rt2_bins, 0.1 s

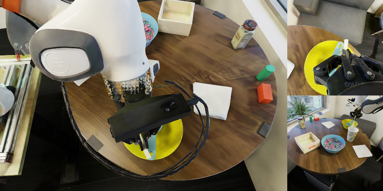R 612 -272 97, 12 -44 -89, -95 -30 2, 9. Camera 604 -373 563, 3 45 -89, 100 -7 0

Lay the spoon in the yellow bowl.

0 128 128 128 128 127 128 195
